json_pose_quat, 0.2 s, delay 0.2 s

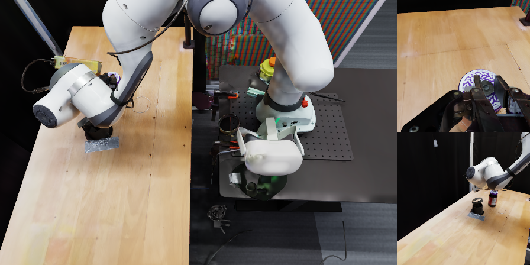R 614 -38 153, -10 -83 -55, -99 11 2, 19. Camera 248 536 884, 3 -45 -89, -100 -8 0
{"arm": {"position": [0.614, -0.038, 0.153], "rotation": [0.360, 0.590, -0.652, 0.313], "gripper": 0.019}}

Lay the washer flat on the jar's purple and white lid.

{"arm": {"position": [0.616, -0.040, 0.146], "rotation": [0.356, 0.587, -0.653, 0.319], "gripper": 0.000}}
